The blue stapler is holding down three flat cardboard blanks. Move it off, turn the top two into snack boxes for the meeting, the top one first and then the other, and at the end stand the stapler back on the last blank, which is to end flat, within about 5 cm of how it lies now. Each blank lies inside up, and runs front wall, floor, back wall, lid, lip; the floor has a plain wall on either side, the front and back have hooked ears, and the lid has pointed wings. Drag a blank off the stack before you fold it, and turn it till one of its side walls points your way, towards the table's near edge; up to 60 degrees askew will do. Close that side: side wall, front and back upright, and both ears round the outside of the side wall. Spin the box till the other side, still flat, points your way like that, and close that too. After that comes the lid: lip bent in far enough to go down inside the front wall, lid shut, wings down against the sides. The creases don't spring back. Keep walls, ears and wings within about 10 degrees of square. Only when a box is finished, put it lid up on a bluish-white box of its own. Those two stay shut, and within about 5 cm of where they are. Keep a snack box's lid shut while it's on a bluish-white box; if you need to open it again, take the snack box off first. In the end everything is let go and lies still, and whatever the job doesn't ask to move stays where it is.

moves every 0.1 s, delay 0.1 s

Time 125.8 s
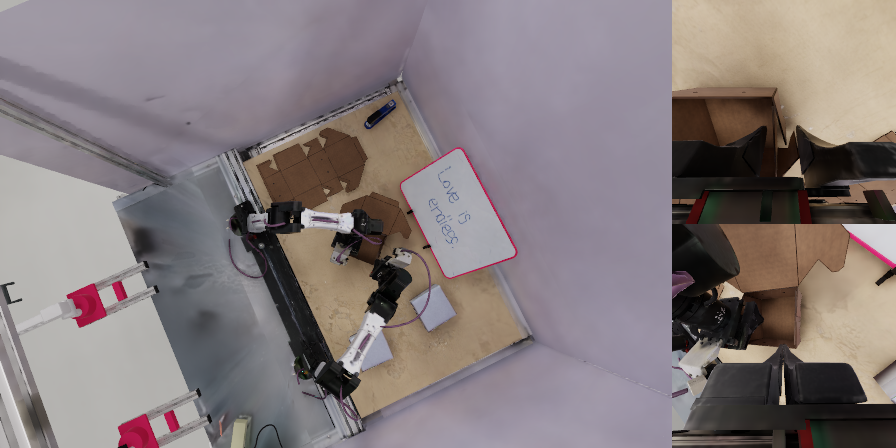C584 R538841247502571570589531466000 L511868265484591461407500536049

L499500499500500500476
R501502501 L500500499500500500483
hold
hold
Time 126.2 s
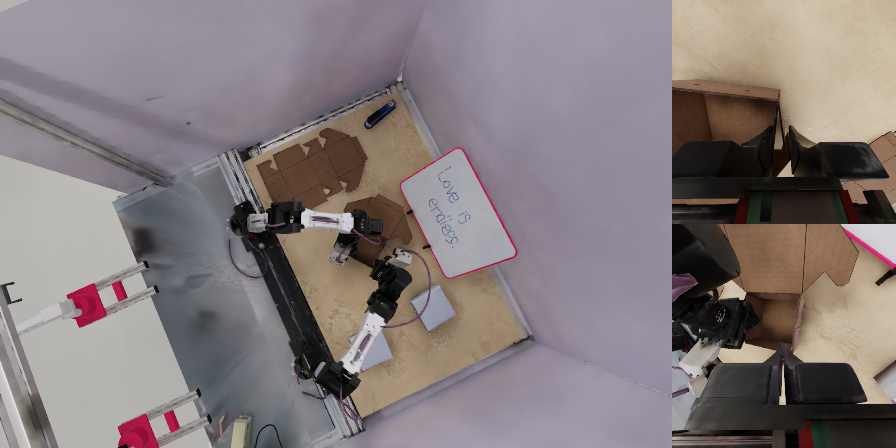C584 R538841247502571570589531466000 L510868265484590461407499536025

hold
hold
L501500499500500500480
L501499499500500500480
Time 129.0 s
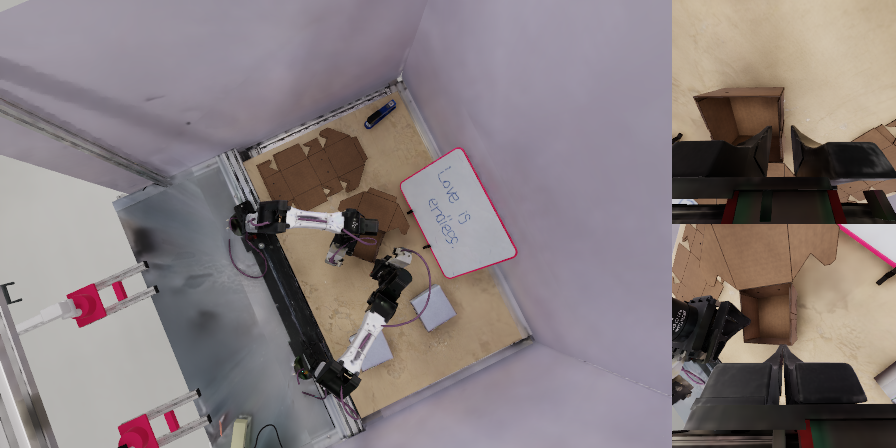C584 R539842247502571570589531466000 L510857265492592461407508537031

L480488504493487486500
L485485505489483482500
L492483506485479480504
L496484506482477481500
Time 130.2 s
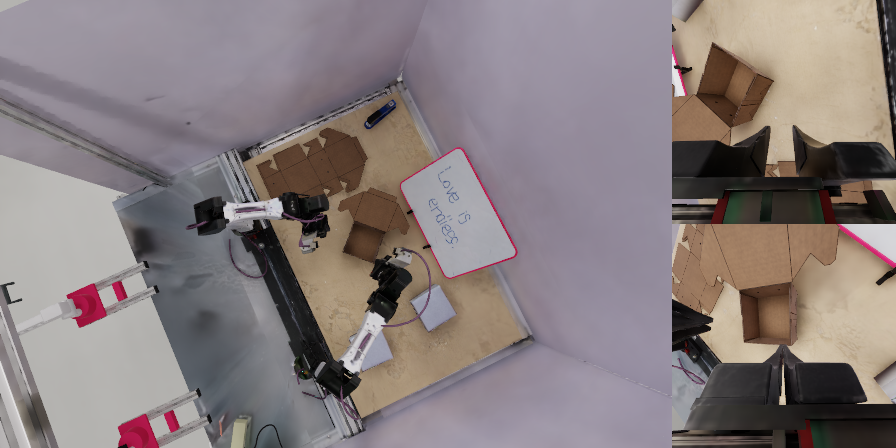C584 R539842247502571570589531466000 L489853271542572444409533474037

R495496500500500498500 L508485512475482496500
R494495500500500497500 L508486512474483498500
R492493499501500496500 L508486511474485499500
R489491500501500495500 L508488511474486500500
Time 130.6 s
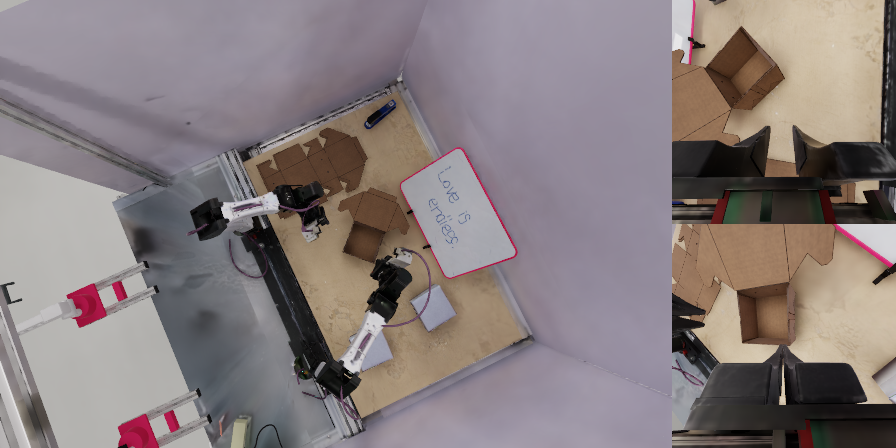C584 R539842247504572569589530464000 L489851277554560441417523449037

R486488499501500494500 L508490511473487502500
R484486498501500494500 L507491512473487503500
R485486497502500494500 L508490512473487504500
R485488497501501494500 L509488513474487503500
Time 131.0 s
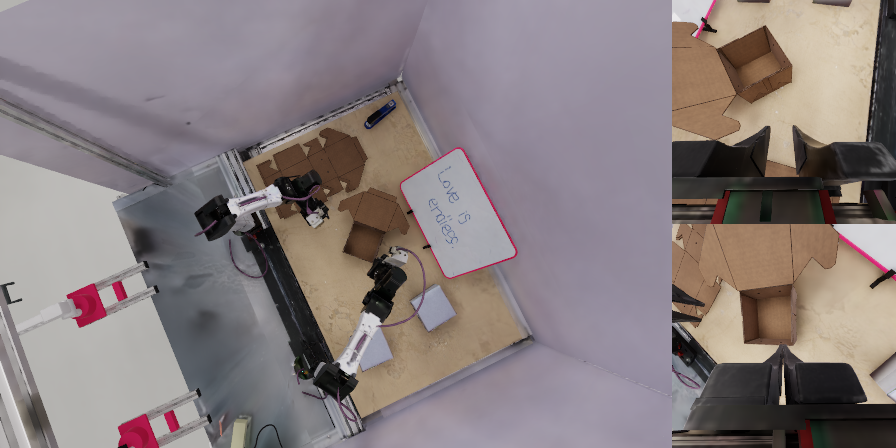C584 R537840248507571570590525465000 L489851281560550437426503432037

R485489497501501494500 L511486514475488503500
R485490497501501494500 L513485516475488503500
R484489497501501494500 L514484517475489503500
R485489496501501494500 L515483518475488502500
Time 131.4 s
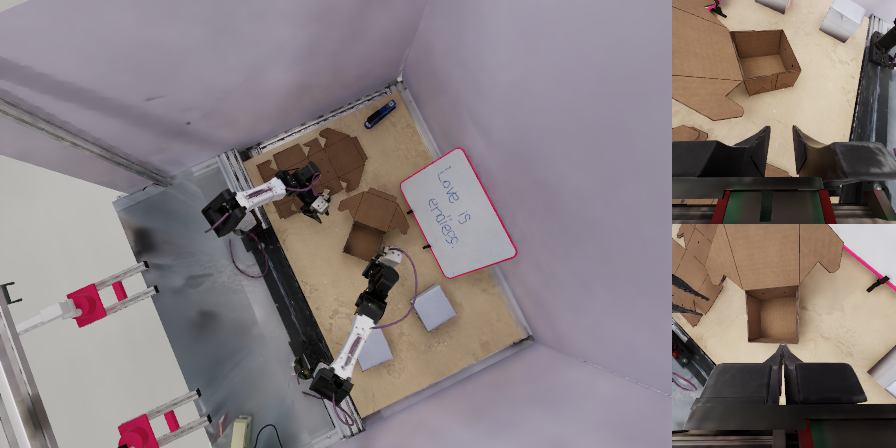C584 R533838248511570570592520466000 L490852284564542435438478424037

R485488497501502493500 L514483519476489502500
R485489497501502493500 L513483519476489502500
R486489496501502493500 L513483520476489503500
R486489496501502493500 L513484520476489503500
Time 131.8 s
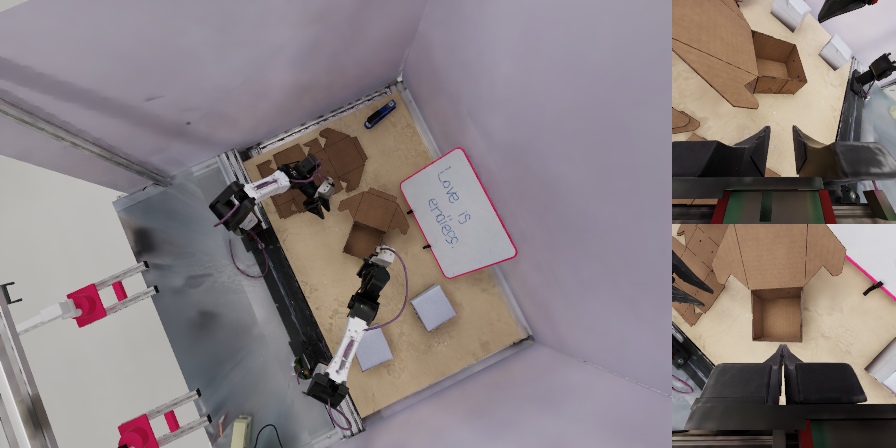C584 R530835248515569570593514466000 L492851289569533436452454425037

R487489496501502493500 L513484521476489503500
R486489496501502493500 L513484522477489503500
R490492496501502495500 L511484518483492500500
R491493495501503496500 L510485516485493499500
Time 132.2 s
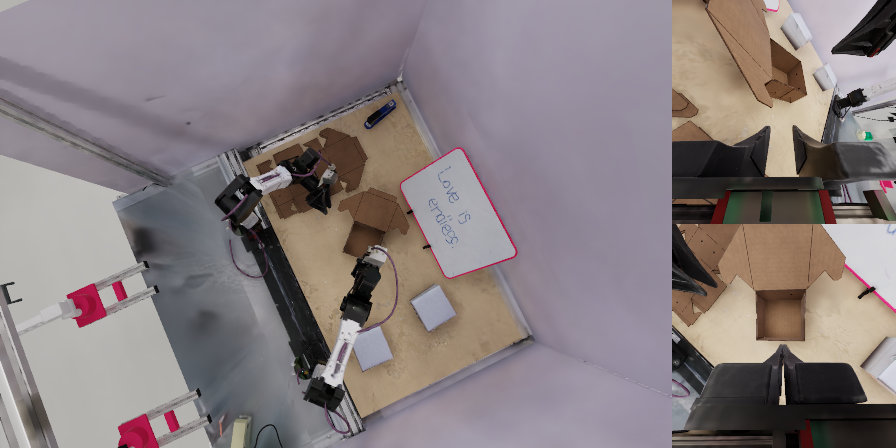C584 R526832248519568571594508467000 L494851293574526438466435432037

R492494495501503496500 L508486514487494499500
R491493495501502496500 L506489514486494500500
R491494496502502497500 L503492511489495499500
R492493496502502497500 L502493510490495499500
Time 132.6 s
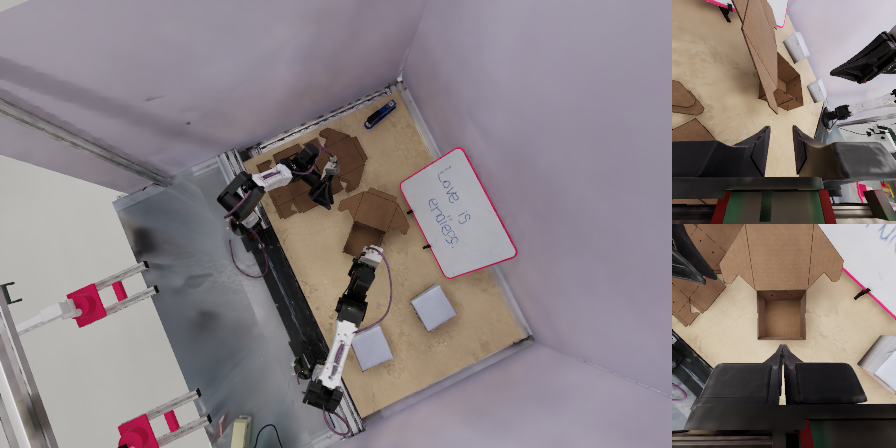C584 R524831248523567570594504466000 L497849297578521441476423441037

R492494496501502497500 L501493510490495499500
R491493496501502497500 L502492512489494499500
R492494496501501497500 L501493511492496498500
R494495495 L501493508495498497500
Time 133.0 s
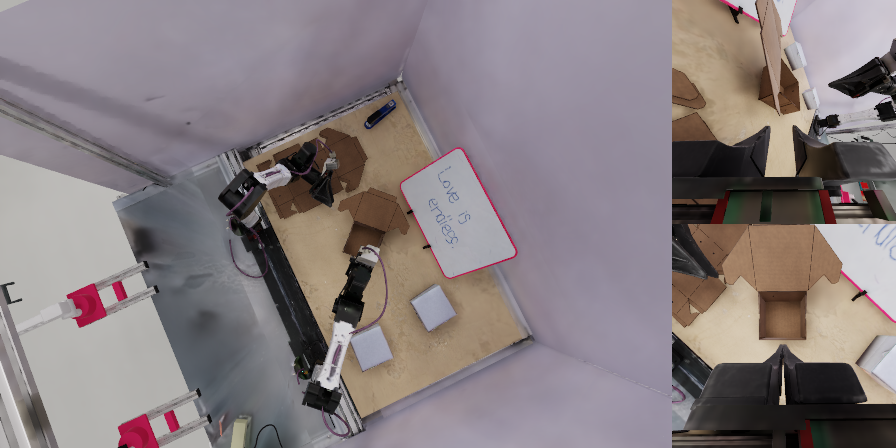C584 R523830249525566571594501466000 L497849299581518444484416449037

R496496495 L500492505499500495500
R497497495 L500493504501500495500
R496498495 L499494503502501494500
R496498495 L498495503502501495500
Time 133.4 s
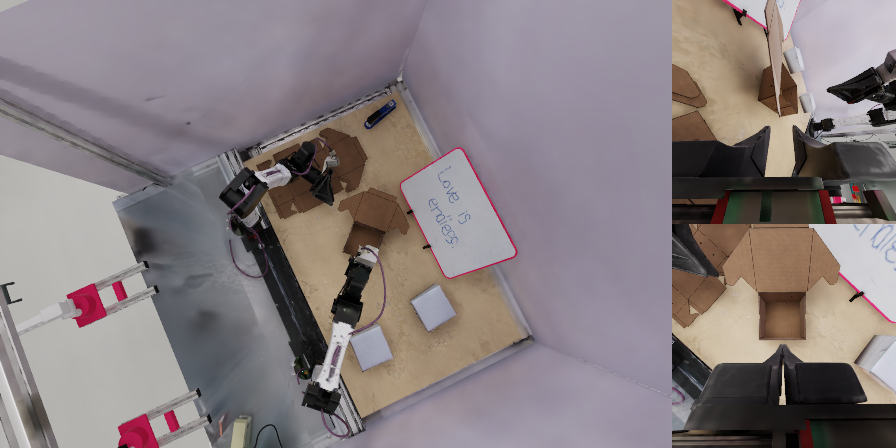C584 R523829248526566571594500465000 L498848300582517445486413452037

R496498496 L498496502502501495500
R497498498 L498497501502500497500
L499498500
hold
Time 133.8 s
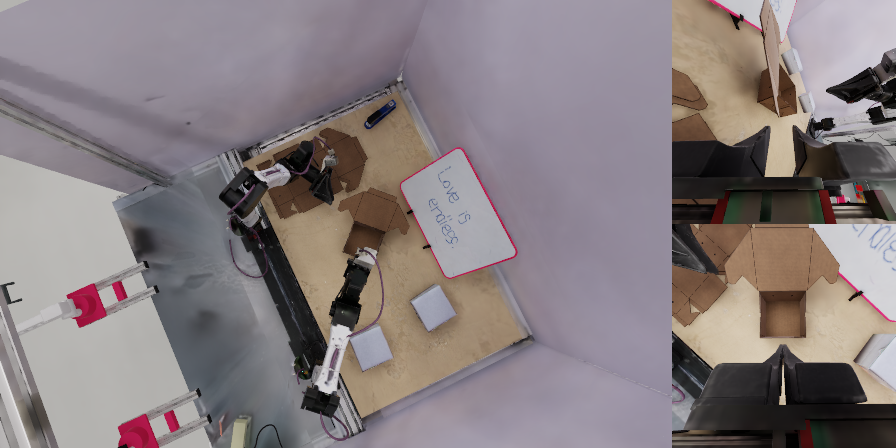C584 R522828247527565571594500465000 L497847301582515445482414451037

L501498501
hold
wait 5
L514502503494499502500
L527505506487499505500
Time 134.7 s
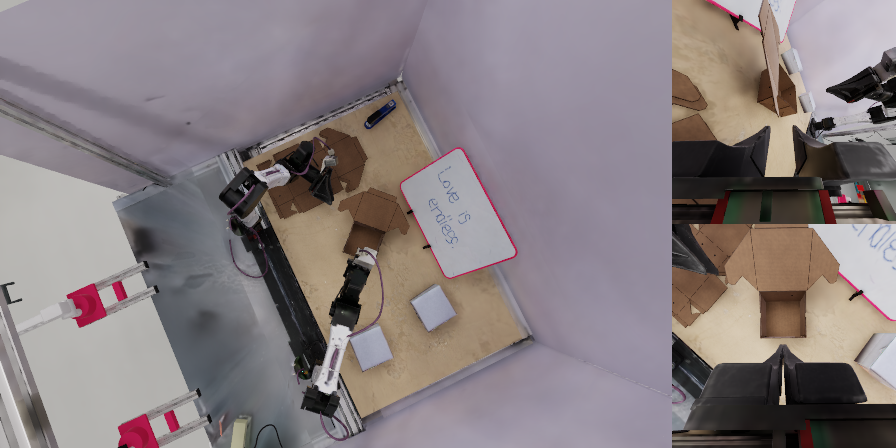C584 R522828247527565571594500465000 L497847301582514445482415451037

L540507501487499505500
L548507494490500504500
L542499494497499501500
L539493497501497498500
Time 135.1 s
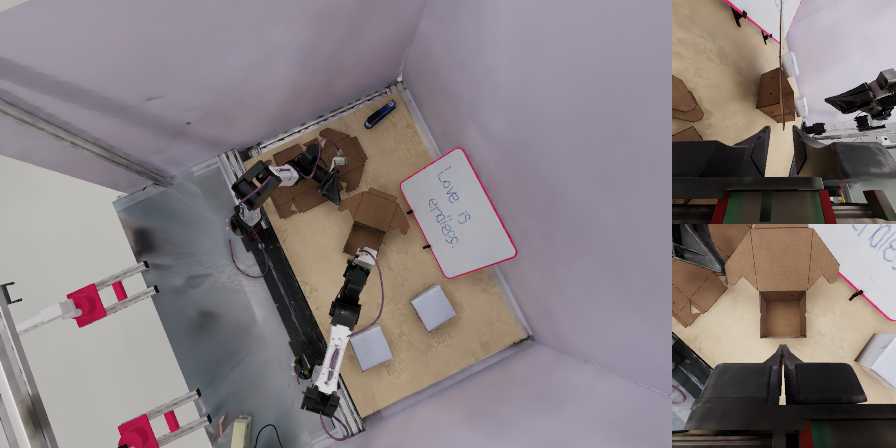C584 R522828247527565571594500465000 L506850299581512442486408463037

L536495498502496498500
L528501500501496500500
L520505501500496501500
L513505502500497501481
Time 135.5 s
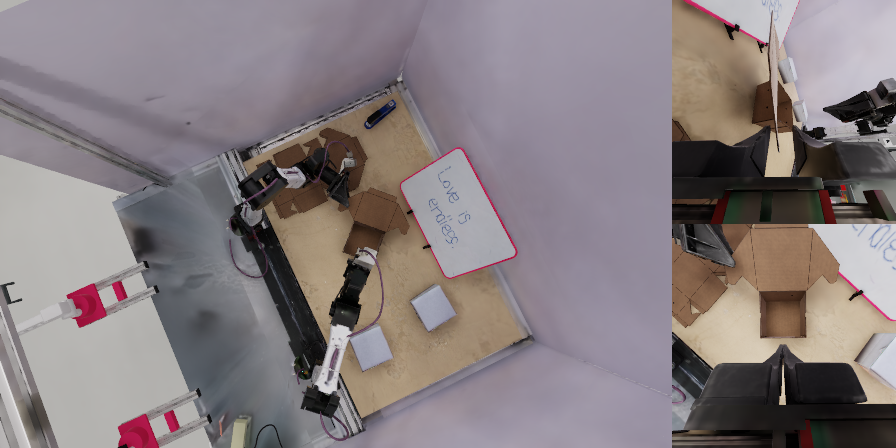C584 R522828247527565571594500465000 L513847297581510442484409462037

L510505504500496501481
L509506504500497501486
L509507504500497501500
L508506502
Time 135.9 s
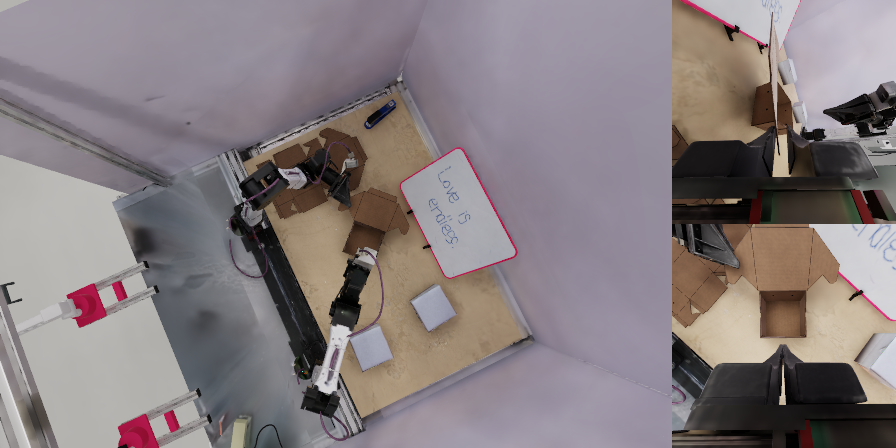C584 R522828247527565571594500465000 L515847298582511443485409462018

L506503501
L503500500
L501499500501500499481
L500499499501500499481
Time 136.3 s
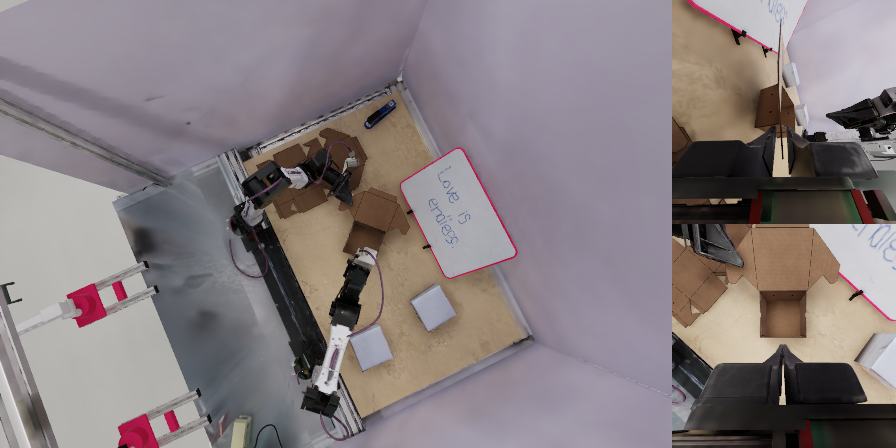C584 R522828247527565571594500465000 L516849299583511445487409461014

L499500499500501500490
hold
hold
hold
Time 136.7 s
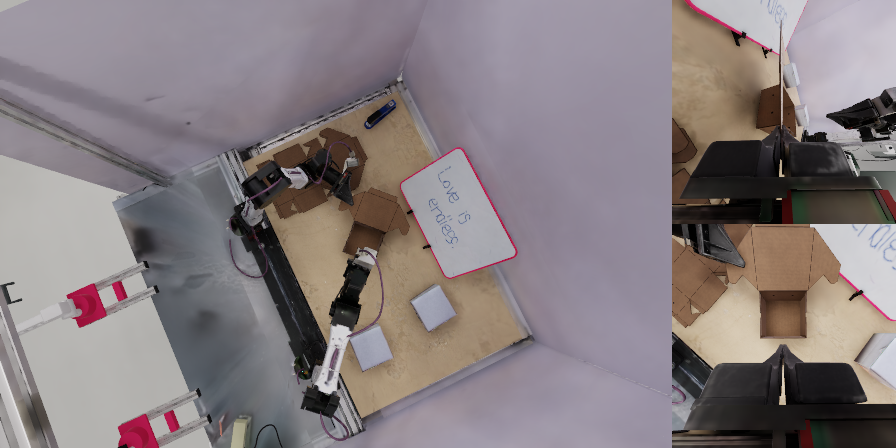C584 R522828247527565571594500465000 L516849299583511445487409461002

L499498498503501499498
L498496497507501497498
L497493494514500495498
L497487493521500492498
L496484491527500489498
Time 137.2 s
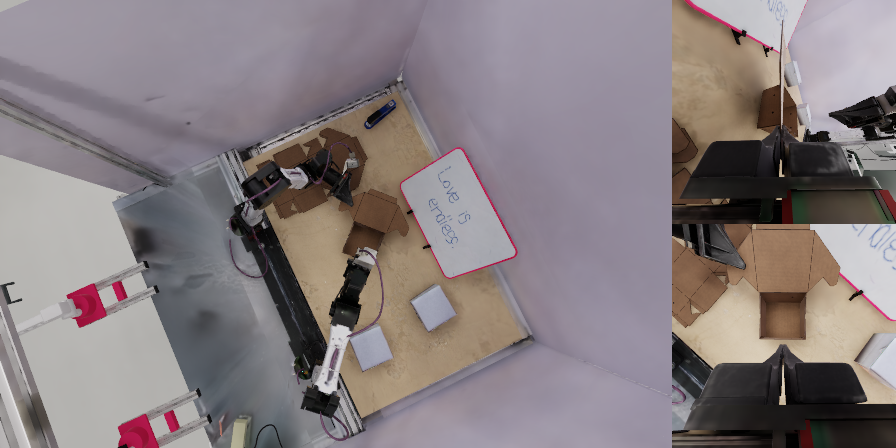C584 R522828247527565571594500465000 L516849298583512445486410459002

L494486491529499489498
L492493491529499490498
L491499491528498492498
L491501490528498493498
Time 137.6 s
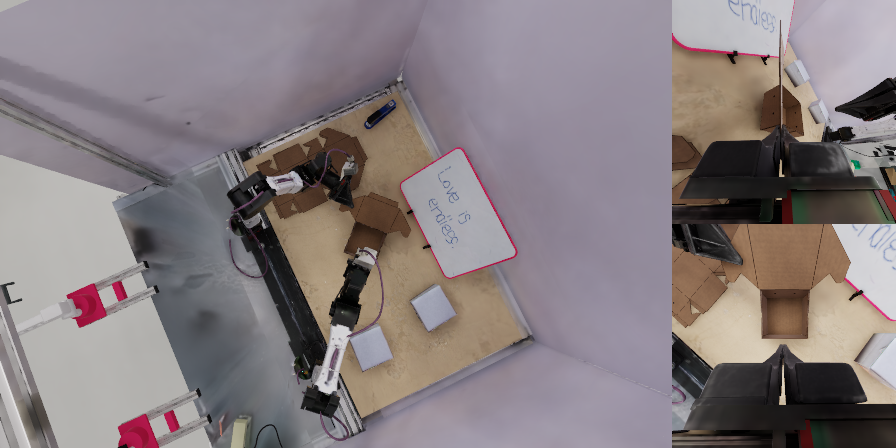C584 R522828247527565571594500465000 L517842296584516448475426438002

L490502490528498493498
L490502490528498492498
L490503490528498492498
L490504490528498492498
